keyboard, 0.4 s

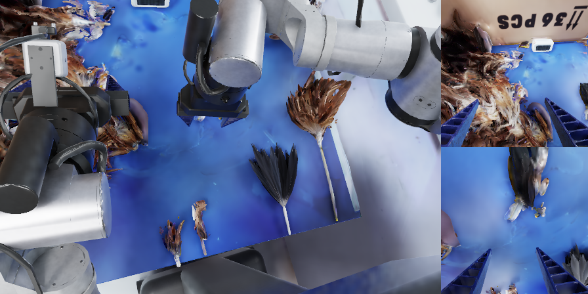R 117 647 214, 1 100 -4, 100 -1 3, 69. L -121 526 231, -8 59 81, 99 -1 11, 103. Camera 711, 22 95 24, 98 -22 0

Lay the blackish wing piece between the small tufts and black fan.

R> d10 r2 w51 i1 e3
